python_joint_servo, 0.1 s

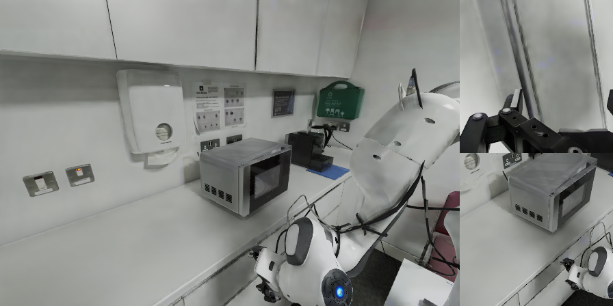R joints 44 14 -2 -139 -99 143 59, 459 299 -34, 75 -14 -65, -62 21 -76, 88. Camera 136 648 534, 75 -59 -31, -62 -78 -1
arm.servo_j([0.776, 0.238, -0.027, -2.418, -1.728, 2.490, 1.025])
arm.gripper.move(0.088)

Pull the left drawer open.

arm.servo_j([0.816, 0.365, -0.018, -2.361, -1.961, 2.390, 1.136])
